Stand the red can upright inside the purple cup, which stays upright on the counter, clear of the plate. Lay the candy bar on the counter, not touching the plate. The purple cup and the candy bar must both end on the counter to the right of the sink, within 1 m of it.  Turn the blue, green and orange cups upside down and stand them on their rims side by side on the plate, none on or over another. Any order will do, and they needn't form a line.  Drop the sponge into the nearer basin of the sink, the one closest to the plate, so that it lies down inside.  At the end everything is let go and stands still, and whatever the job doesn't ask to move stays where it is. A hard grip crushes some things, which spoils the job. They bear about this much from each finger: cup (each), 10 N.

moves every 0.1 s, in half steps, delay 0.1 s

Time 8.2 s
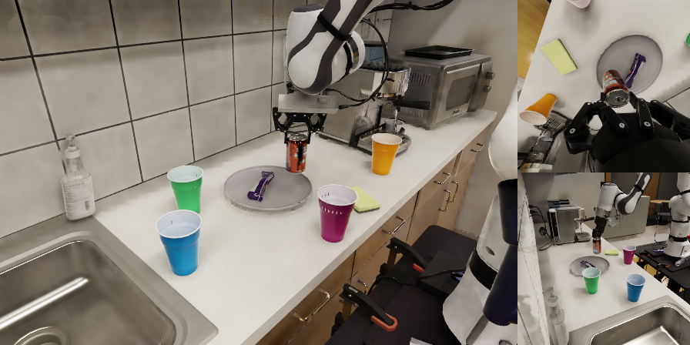C527 R527590473501597525400500502058e577460376

R497504503
R499504504
R499504504
R499504504
R499504504
R499504504
R499504504
R499504504
R509470478501508496490
R521438450503516493490
R532406422505522491490
R540382402507524494490
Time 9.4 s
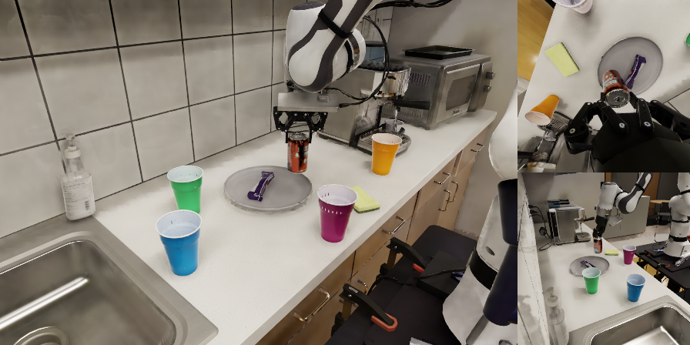C527 R528588471503597525400502506058e579459373

R549380384508526497490
R557388374507528498490
R558422375506526500490
R554452379507522503490
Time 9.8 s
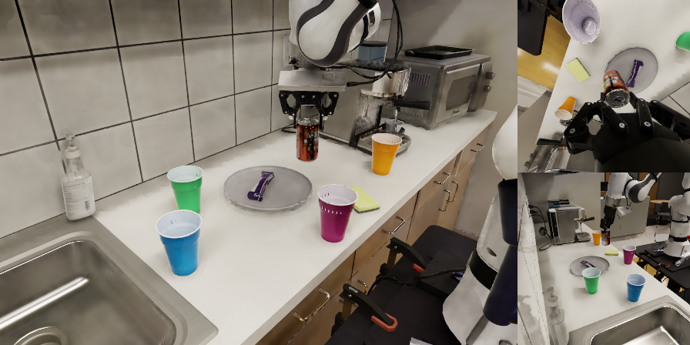C527 R532572457508597525402504517058e589454357

R551474389507518503490
R547494394507516503490
R543504399506512500490
R537508407506510500490
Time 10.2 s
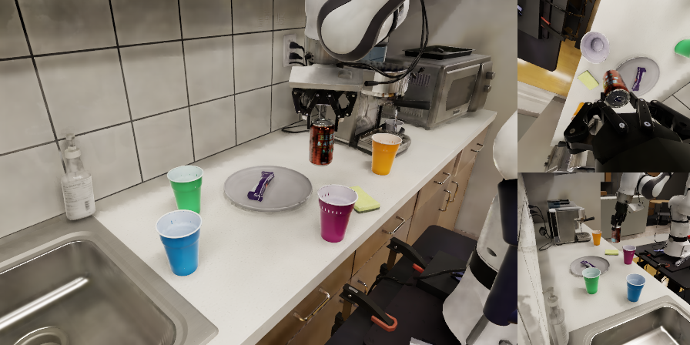C527 R539570442508596525403502525058e599453343

R529504430506508500490
R525502441506506502490
R518502451506504502490
R516502457
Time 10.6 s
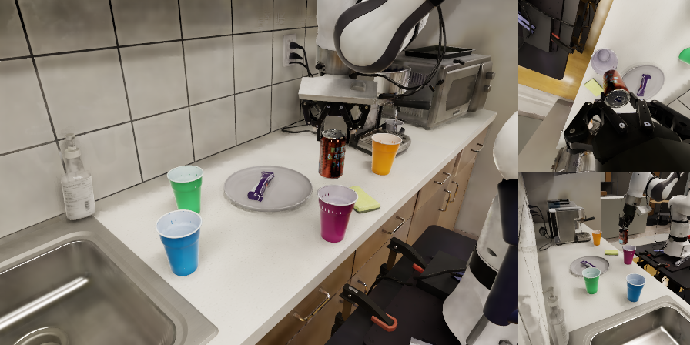C527 R543572432509597524404502528058e604455335

R510500461503502503490
R506498466
R504496472
R504496474
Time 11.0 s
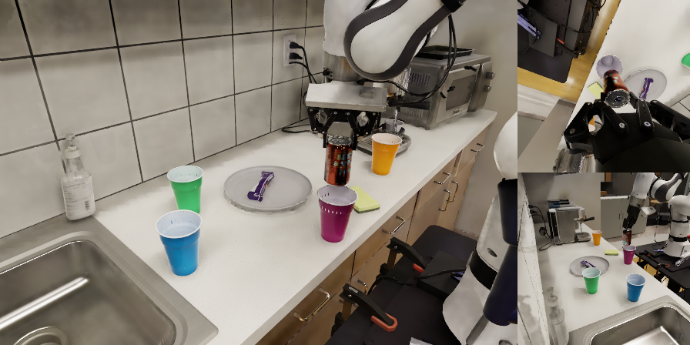C527 R545574427509597524404502527058e607456331

R501498475
R501498475
R498496476502502505490
R496494481
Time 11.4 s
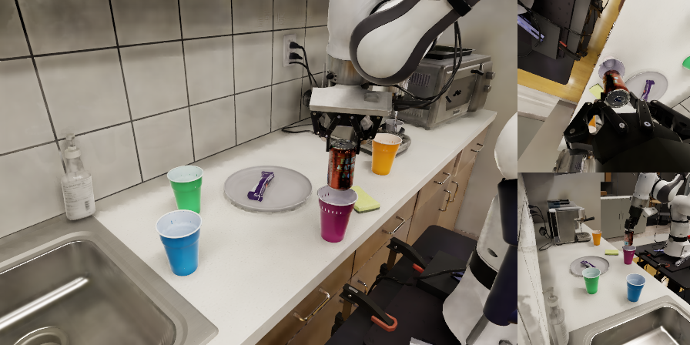C527 R546575424509597524404502527058e609456329

R494492487502504505490
R495490492502504505490
R494490493
R494490493
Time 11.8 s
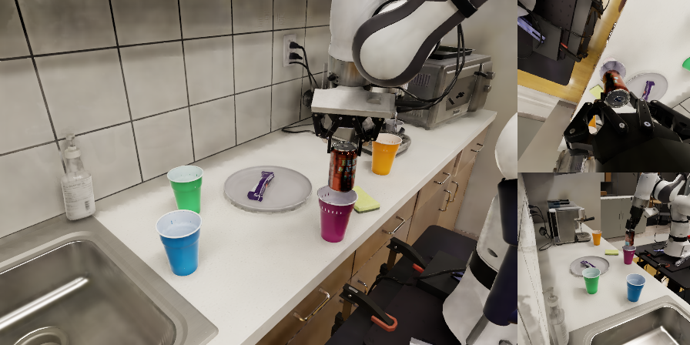C527 R547575423509597524404502527058e610457328

R494492493
R494492493
R498494495
hold
hold
